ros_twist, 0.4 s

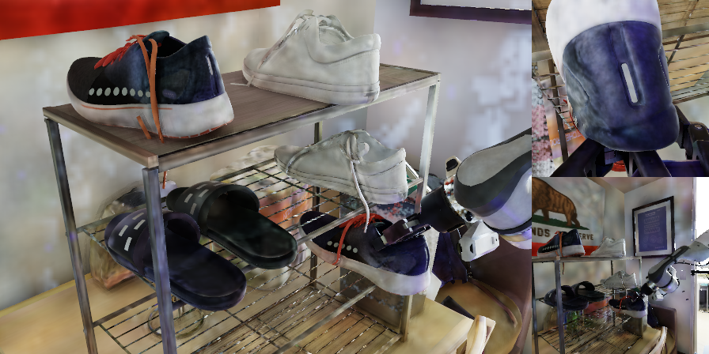R 584 -47 318, 68 23 -69, -6 96 26, 35. Camera 109 722 837, 66 -63 -40, -69 -72 0

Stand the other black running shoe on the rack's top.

twist: {linear: {x: 0.000, y: 0.003, z: 0.000}, angular: {x: -0.01, y: 0.01, z: -0.02}}
gripper: {position: 0.000}
